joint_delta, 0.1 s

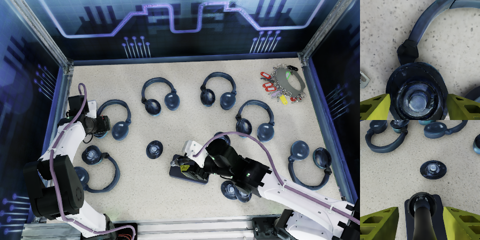R joints 51 79 47 -7 -14 -6, 221 23 152, 29 74 -61, 91 -41 -7, 43. L joints 11 106 67 -29 1 0, 409 380 42, 37 6 -93, 17 -99 0, 58. Camera 38 42 917, 40 0 -92, -4 -100 -1

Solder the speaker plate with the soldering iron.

R500500500500500500496 L499498500499498495501
